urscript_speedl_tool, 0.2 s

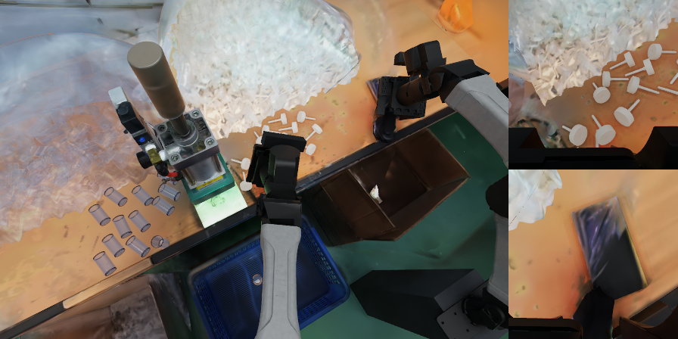R 401 667 430, 4 90 42, 100 0 -8, 74. L 16 651 259, -16 60 78, 96 27 -1, 44. Camera 716, 0 93 36, 100 0 0

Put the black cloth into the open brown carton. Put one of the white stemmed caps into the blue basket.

speedl(in_tool([-0.004, 0.000, 0.019, 0.02, 0.01, 0.01]), a=5) # right
rq_move(1) # right
speedl(in_tool([-0.011, 0.003, 0.010, -0.01, 0.00, -0.02]), a=5) # left
rq_move(106) # left
